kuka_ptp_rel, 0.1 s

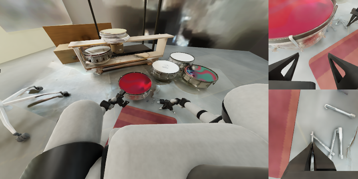R joints -7 36 -20 -72 -25 -4 -61, 464 -245 16, 4 42 -91, 99 -13 -1, 4. L joints 12 39 -9 -111 5 23 -38, 507 149 128, 51 -60 -62, -76 -65 0, 89. Torso joints 20. Base. Camera 64 64 739, 69 0 -73, -2 -100 -1

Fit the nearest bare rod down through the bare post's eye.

R: PTP_REL {A1 0.90, A2 2.48, A3 -1.03, A4 -4.59, A5 1.75, A6 2.70, A7 0.05}
R: GRIP(0.0)
L: GRIP(88.9)
SET_base({forward 0.0, left 0.0, turn_left 0.04})
